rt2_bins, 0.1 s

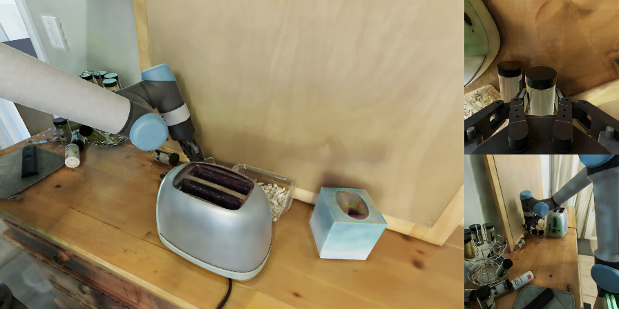R 536 -220 61, 7 -34 -94, 54 81 -25, 40. Camera 35 -561 526, 75 34 -57, 44 -90 5

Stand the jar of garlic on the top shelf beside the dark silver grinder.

0 127 128 131 133 119 132 255
